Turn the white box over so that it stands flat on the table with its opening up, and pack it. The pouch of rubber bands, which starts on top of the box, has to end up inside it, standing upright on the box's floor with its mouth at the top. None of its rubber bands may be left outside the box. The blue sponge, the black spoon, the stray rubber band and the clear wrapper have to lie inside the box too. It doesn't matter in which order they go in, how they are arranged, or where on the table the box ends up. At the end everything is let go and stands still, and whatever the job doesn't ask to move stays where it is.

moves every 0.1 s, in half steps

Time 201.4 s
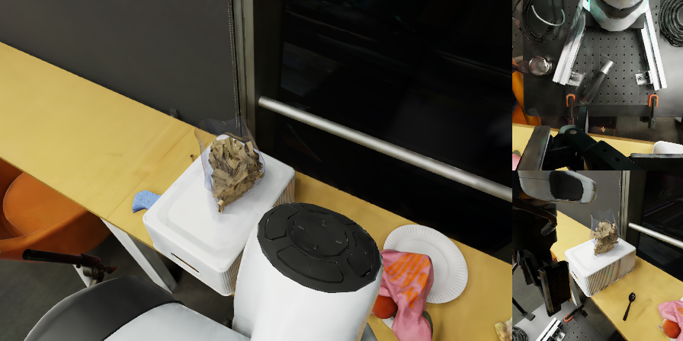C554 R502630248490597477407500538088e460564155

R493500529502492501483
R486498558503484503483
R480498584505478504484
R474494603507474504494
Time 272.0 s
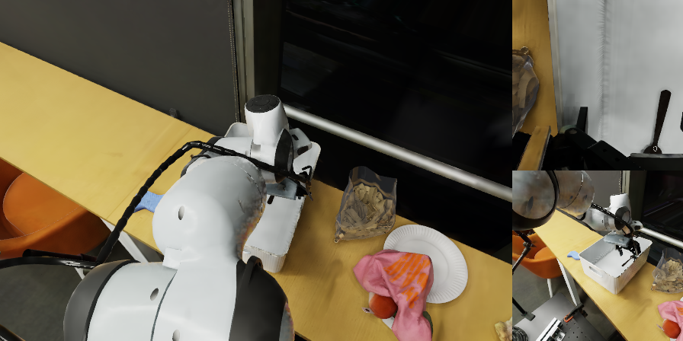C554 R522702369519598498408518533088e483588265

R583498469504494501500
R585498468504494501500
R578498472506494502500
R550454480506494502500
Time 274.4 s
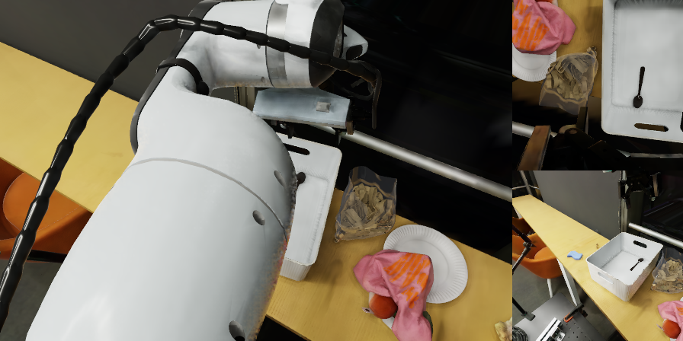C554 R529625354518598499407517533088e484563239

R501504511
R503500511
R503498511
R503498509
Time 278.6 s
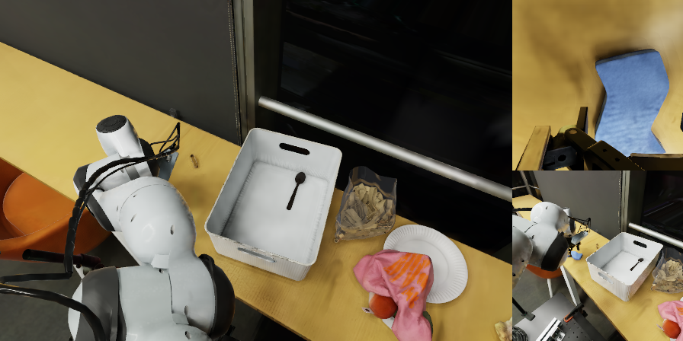C554 R418726380500600500484500401088e467622277

R500520500500492500500
R497524501500492500500
R496524505502492501500
R496522507502492501500
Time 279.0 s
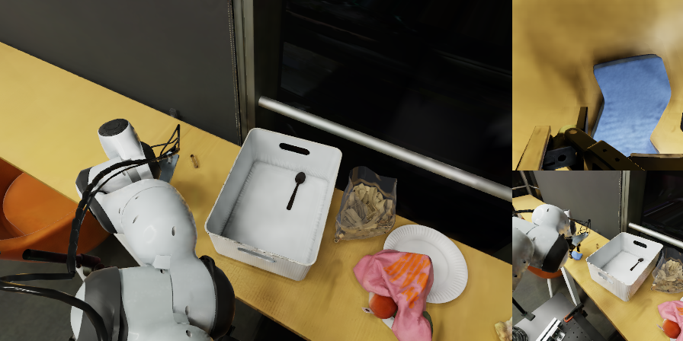C554 R418730379501600499488499401088e467624277

R493520508502492501500
R493514510504494501500
R493508510
R491504510
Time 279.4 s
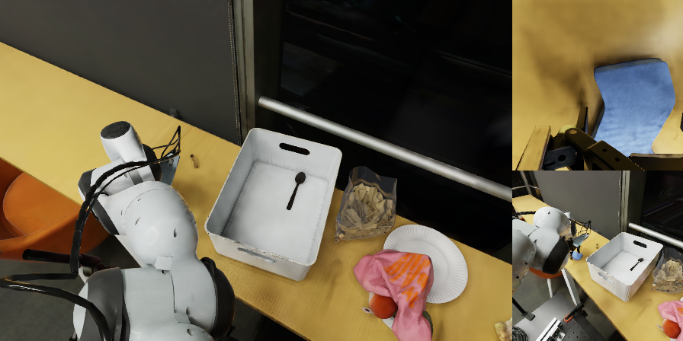C554 R418732378501600498491498400088e467625277

R491500510
R491500510
R491502510
R493502510
R493502508
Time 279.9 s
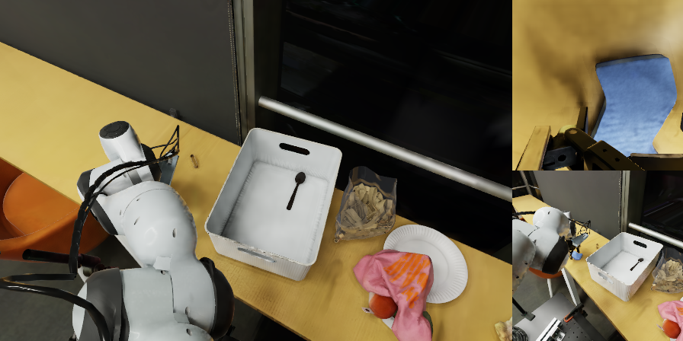C554 R417731379500600499491499400088e466625277

R498504508
R501504504
R503502503
R504502501
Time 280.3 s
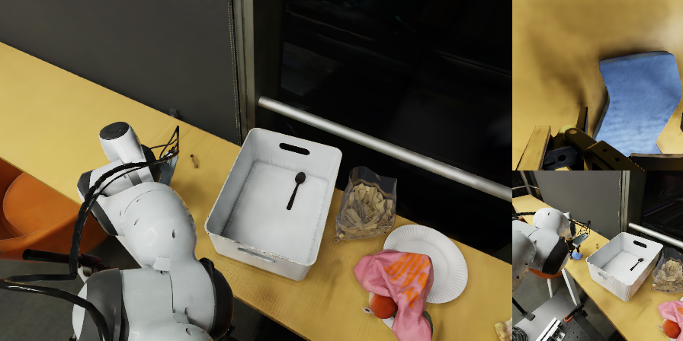C554 R417732380500600500491500400088e466626277

hold
hold
hold
hold
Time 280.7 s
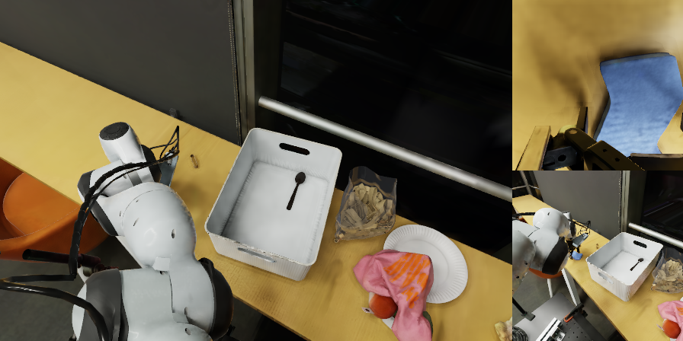C554 R417732380500600500491500400088e466626277

R501498498498500499460
R501498498498500499460
R501498498498500499460
R501500498498500499460
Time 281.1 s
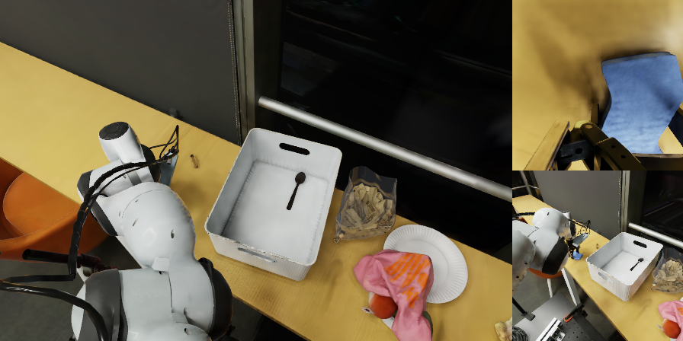C554 R417732380500600501491501400066e466626277

R501500496498500499460
R501502496498500499460
R501502496498500499460
R501500496498500499460
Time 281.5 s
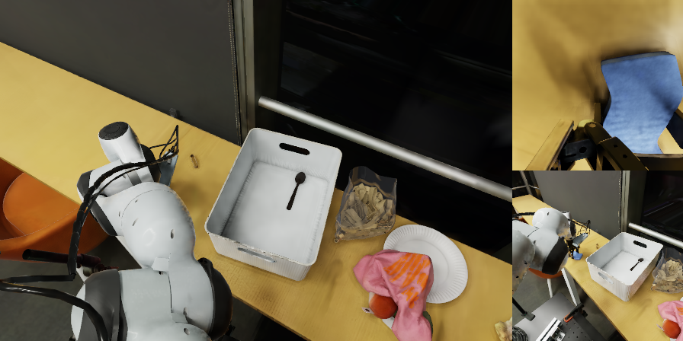C554 R417732380501600501492501400063e466626277

R501500496
R501500496
hold
R511456499
R519412500
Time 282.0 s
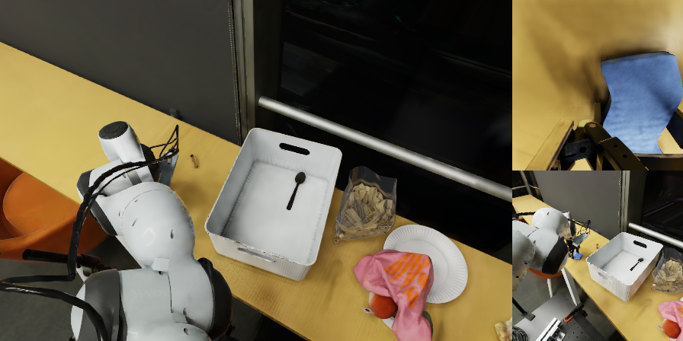C554 R418731380501600500491500400063e466625277

R527368500
R534338498
R537326488
R538328480
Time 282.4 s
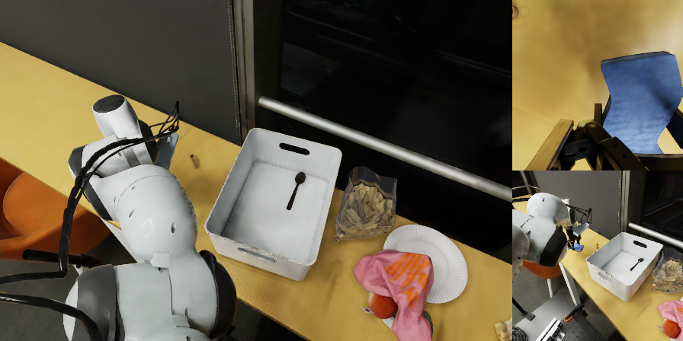C554 R422710384501600502491502400063e468616276

R546338474495504503490
R550348474495508503490
R570372476497522501490
R588394481499532502490
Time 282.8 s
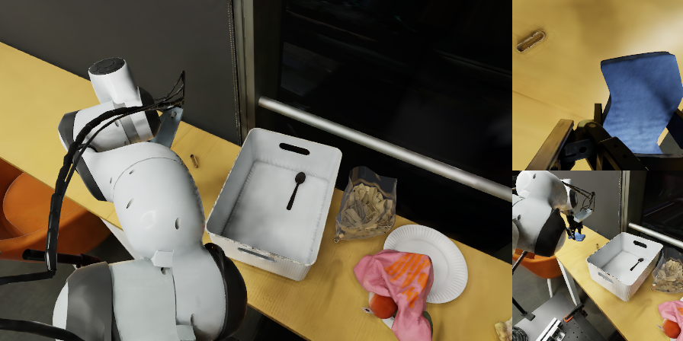C554 R429688385500600501485501401063e473605273

R596428480499544502490
R600456481499552502490
R596480480499556502490
R592492480501558503490
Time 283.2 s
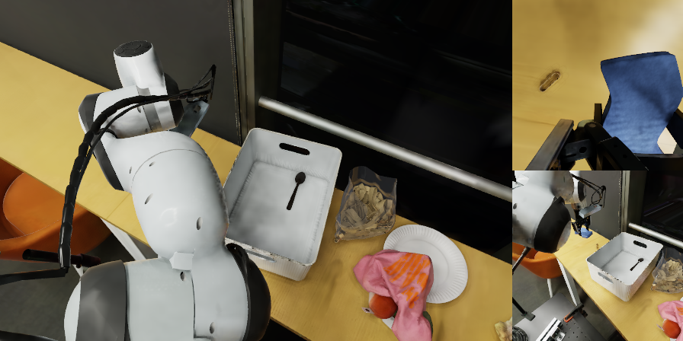C554 R444681386499600501463501407063e480599271

R589498484503560503490
R587498489506560502490
R589496490506560502490
R588494492506560502490
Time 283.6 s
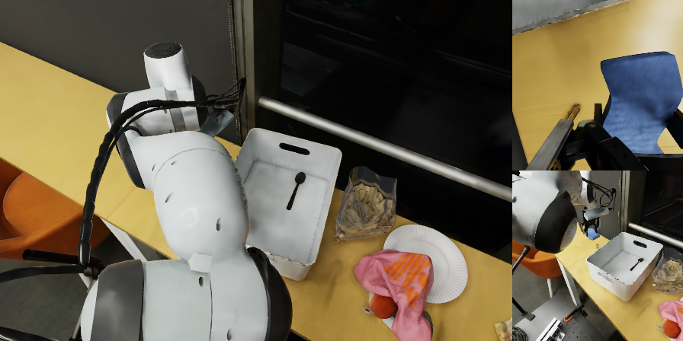C554 R458682387499600502439501421063e485596269

R588494492506560502490
R588494492506560502490
R586496493508560502490
R586496493508560502490
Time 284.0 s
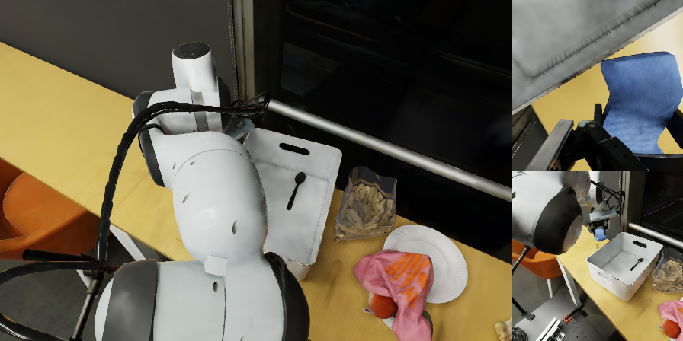C554 R471682388499600504420502440063e489595268

R586496493508560502490
R586496491506560502490
R586496493506560502490
R586496493506560502490
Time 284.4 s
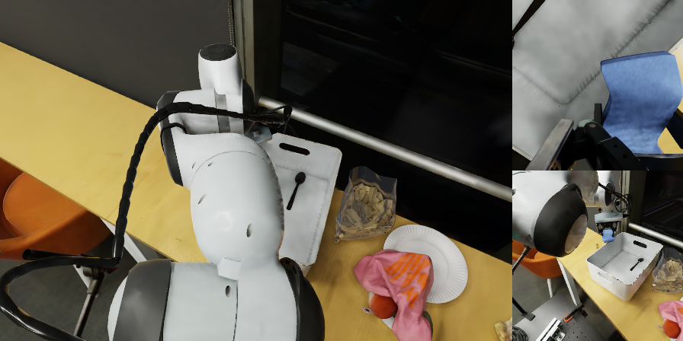C554 R485682389500600505407502464063e492594267

R587498496508560502490
R587498498507560504490
R588508500507562504490
R587516502507562504490
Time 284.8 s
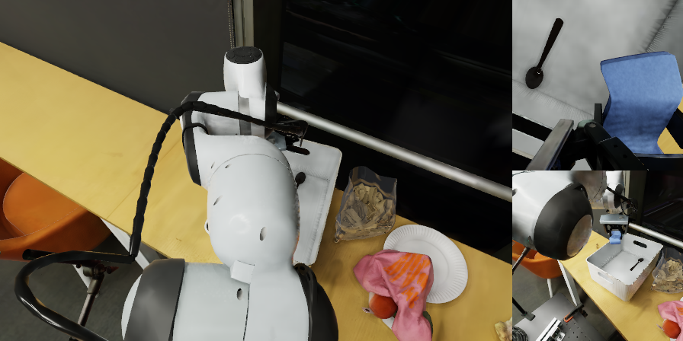C554 R498683389502600507400502491063e495594267

R577536507507556504490
R568554511507550504490
R554564515507542504490
R537582516507532504490
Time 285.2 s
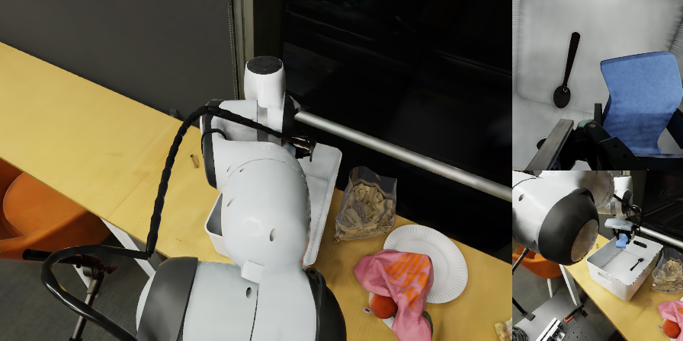C554 R509690389503600507401502513063e498597267

R524592518507524504490
R517598518507520504490
R512572516505516504490
R508574515506512502490
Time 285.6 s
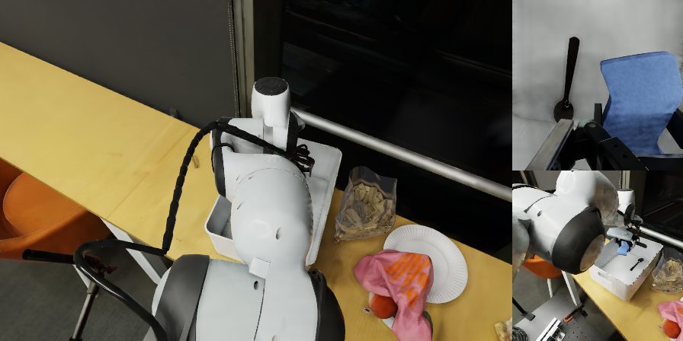C554 R511703390502600507402501519063e499604270

R505576516506510502490
R505582516506508500490
R503570516506508500490
R505564516506508500490
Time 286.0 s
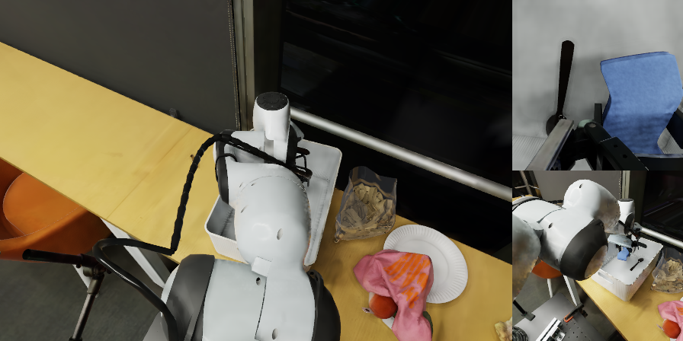C554 R511714390501600507402500520063e499610272

R505554516507508498490
R508546515505508497490
R508542515505506497490
R508536513505506497490
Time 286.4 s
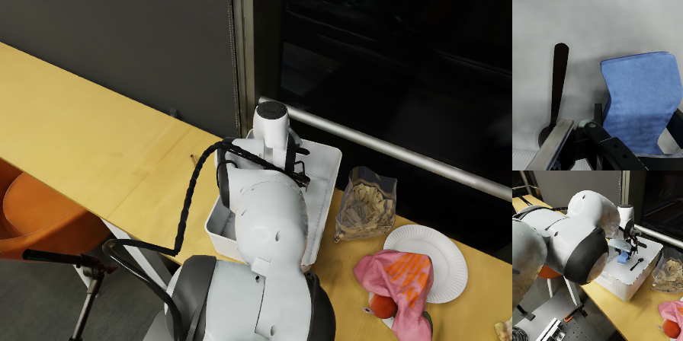C554 R510720391501600507402500520063e499614273

R508532513505506497490
R508528513505506497490
R508524513507506498490
R509524511507506498490
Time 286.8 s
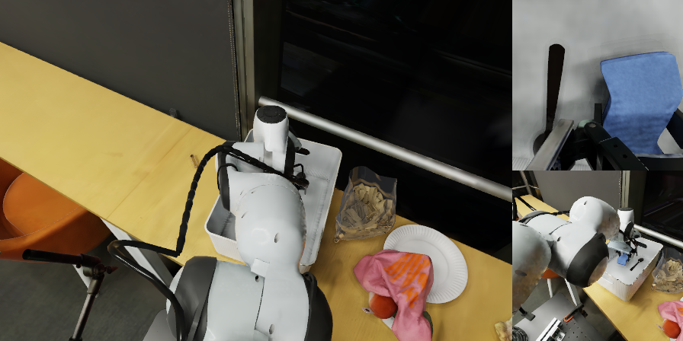C554 R510724391501600507402499520063e499618274

R511524512505506497490
R510520509505506497490
R510514509505506497490
R510508509505506497490
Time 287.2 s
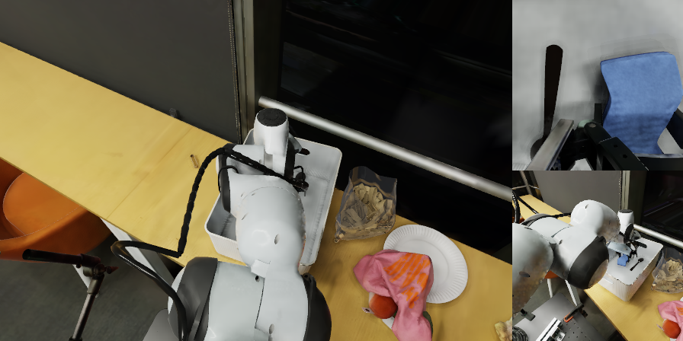C554 R510726391501600507402499521063e499619274

R510506509505504497490
R510504507505504497490
R509506505505504497490
R506506502
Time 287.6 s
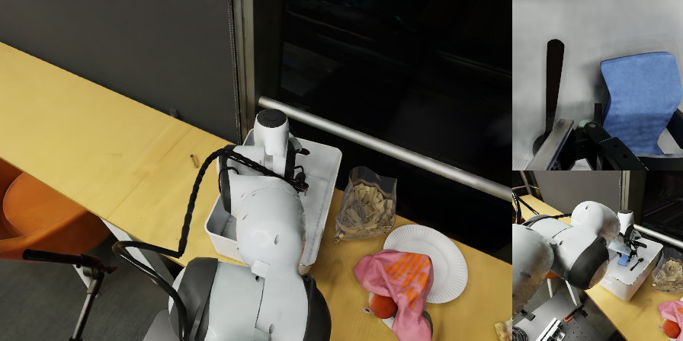C554 R511726393502600509402500522063e499620274

R503504499
R501502496
R499498496
R499498496
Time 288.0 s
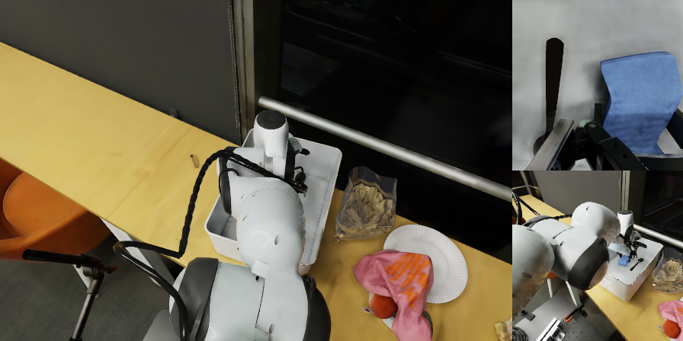C554 R512727393502599510403500523063e499620274

R500498494
R500498494
R500498494
R499496496
R497494497
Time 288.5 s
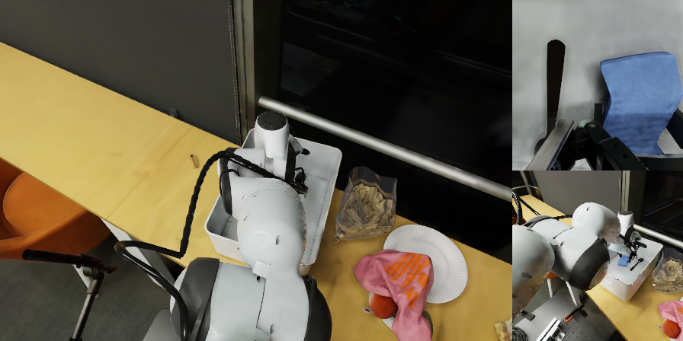C554 R512727393502599510403500523063e499620274

R497494497
R497494497
R497494497
R499496497
hold
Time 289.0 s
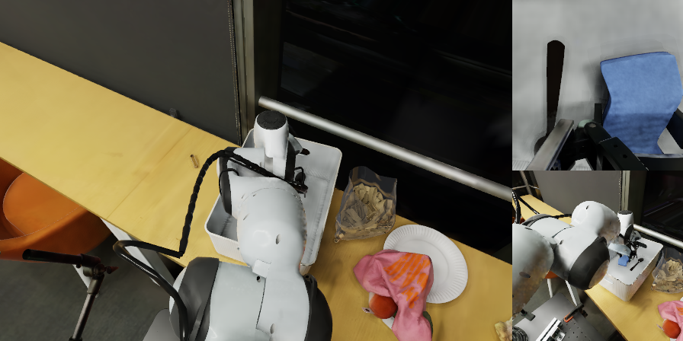C554 R512726393502599510403500522063e499619274

hold
hold
hold
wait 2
R499500502500500500516
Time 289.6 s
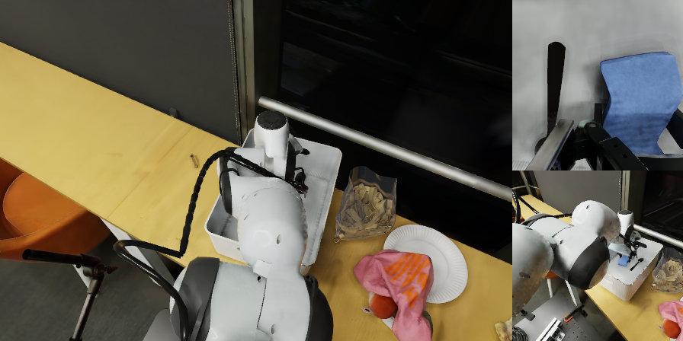C554 R512726392502599510403500522063e499619274

R499500502500500500516
R500452500500500500516
R499406497500500500511
R500364494
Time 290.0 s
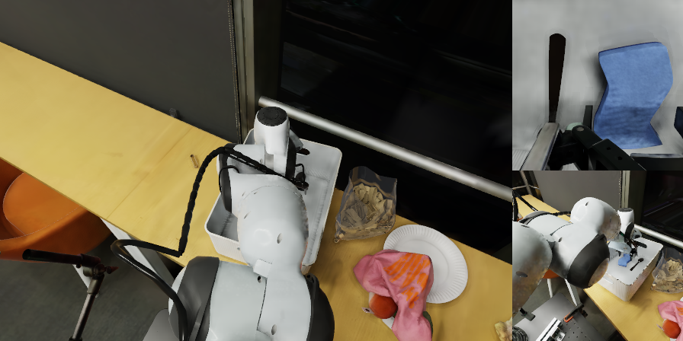C554 R512721394502599512403499522079e499616273

R498340485
R497334476494500500500
R494340471492502500500
R492348470493502502500
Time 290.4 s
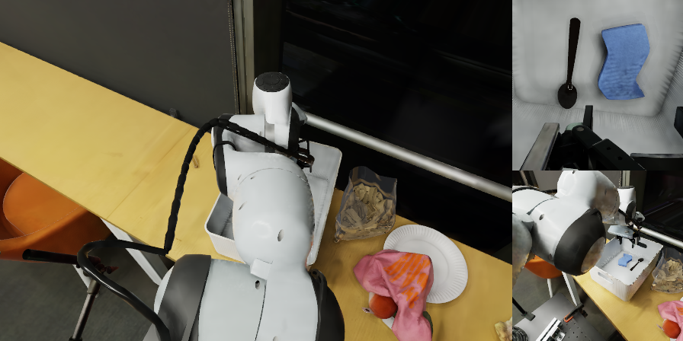C554 R513695394504599513402501522079e499603269

R490352472492502504500
R485356474494502505500
R481354480496502505500
R452368493507500504500
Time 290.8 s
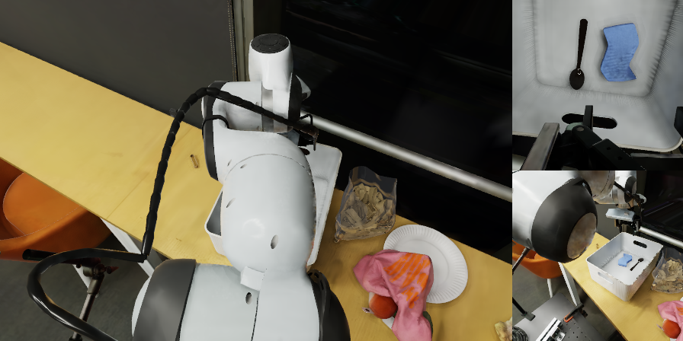C554 R512673393506599513403503522079e497592265

R423380505516498503500
R402422512520498502500
R395458515525500499500
R396486518526500498500
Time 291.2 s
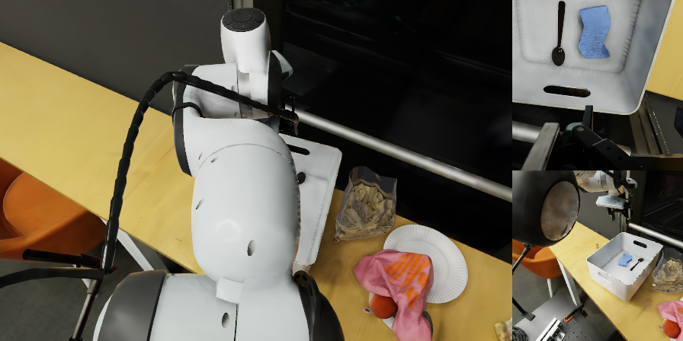C554 R498659396505597524402500521079e493584260

R430502510520502498500
R436506511520502496500
R436504516523502494500
R426502523527500494500
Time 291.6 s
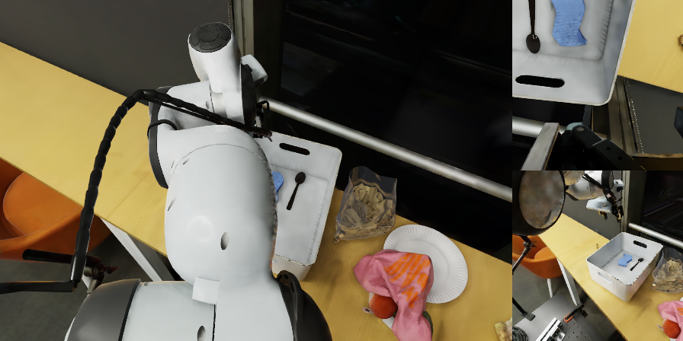C554 R486660399506594535402499520079e490580258

R443500516521502494500
R440500517521502494500
R439496521523502493500
R428496528527502494500
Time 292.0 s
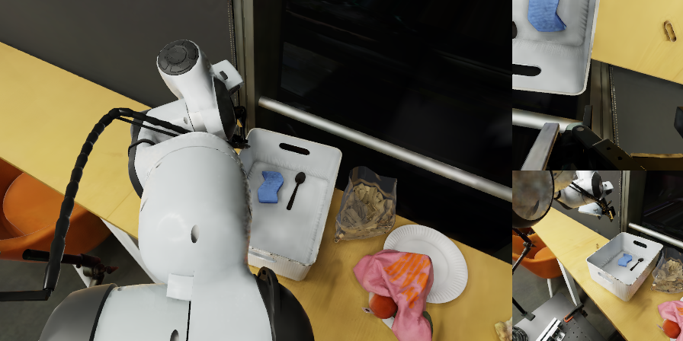C554 R475661402508589545402499518079e486579258

R443498520523502494500
R440506523522502496500
R441514528523502494500
R435520534525502493500
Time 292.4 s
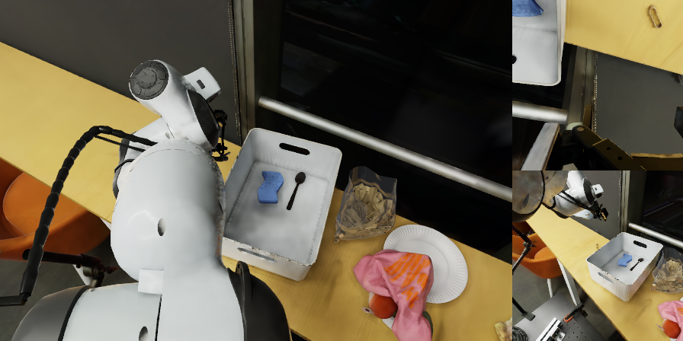C554 R465662404510583555402500518079e481579258

R449518530520502496500
R451536535518502497500
R456552541515502498500
R455568549518500497500
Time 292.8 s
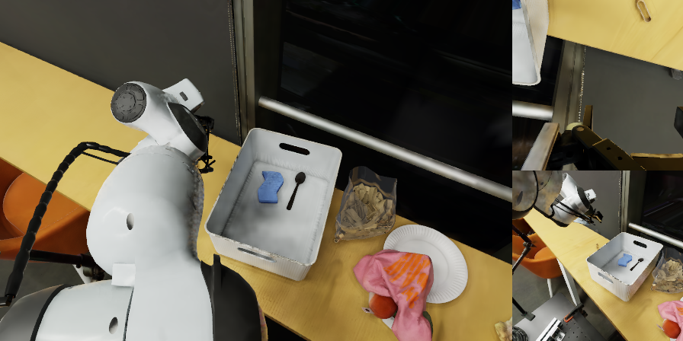C554 R457667406511579561402500518079e476581260

R463556545513500498500
R470562549511500499500
R477566554509502499500
R480576559509502499500
